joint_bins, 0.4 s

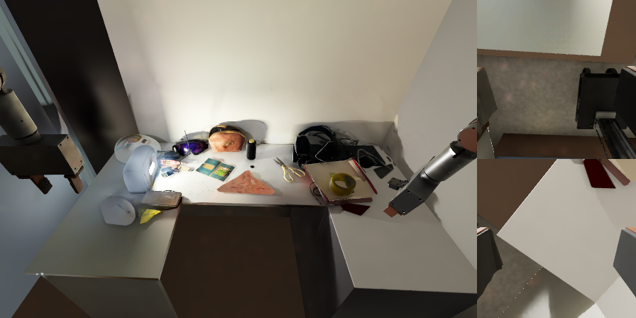R joints -62 42 97 -119 55 127 -9, 577 -464 299, 25 -3 -97, 61 -77 19, 72. L joints -138 -52 116 -119 -73 131 -68, 555 443 389, 1 0 -100, 2 -100 0, 72. Torso joints 581. Base. Camera 151 1 810, 78 -1 -63, 0 -100 1

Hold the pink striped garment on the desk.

128 128 128 128 128 128 128 254 128 128 128 128 128 128 128 255 128 144 124 128
